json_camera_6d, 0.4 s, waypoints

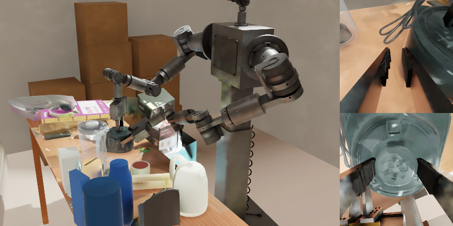R -281 86 2060, 0 94 35, 21 -34 92, 55. L -253 155 1992, -82 53 20, -3 -39 92, 16. Camera 911, 0 -94 -34
{"right": {"position": [-0.281, 0.086, 2.060], "rotation": [-0.978, -0.074, 0.197, 0.211, -0.339, 0.917], "gripper": 0.055}, "left": {"position": [-0.253, 0.155, 1.992], "rotation": [-0.570, -0.750, -0.336, -0.026, -0.392, 0.919], "gripper": 0.016}}

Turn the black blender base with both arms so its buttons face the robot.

{"right": {"position": [-0.280, 0.088, 2.058], "rotation": [-0.975, -0.076, 0.210, 0.224, -0.334, 0.916], "gripper": 0.014}, "left": {"position": [-0.254, 0.156, 1.989], "rotation": [-0.569, -0.754, -0.329, -0.020, -0.388, 0.922], "gripper": 0.017}}
